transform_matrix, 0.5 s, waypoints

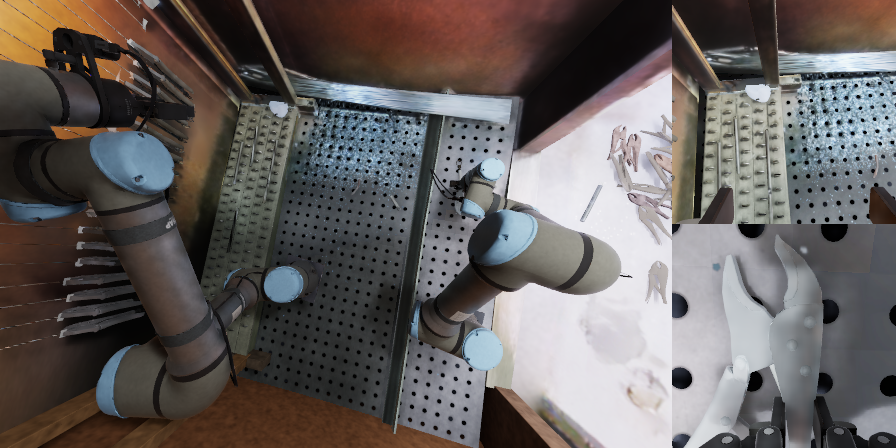R 555 -239 34, 3 -1 -100, -14 99 -2, 21. L 370 546 718, 48 0 -88, 2 -100 1, 87. Camera 186 61 1165, 7 17 -98, 27 -95 -14
right matrix: -0.989 -0.142 0.026 0.555 -0.143 0.990 -0.012 -0.239 -0.024 -0.016 -1.000 0.034; gripper: 0.021
left matrix: 0.878 0.019 0.479 0.370 0.019 -1.000 0.004 0.546 0.479 0.006 -0.878 0.718; gripper: 0.087

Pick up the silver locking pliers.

right matrix: -0.990 -0.141 0.026 0.554 -0.142 0.990 -0.012 -0.239 -0.024 -0.016 -1.000 0.046; gripper: 0.000
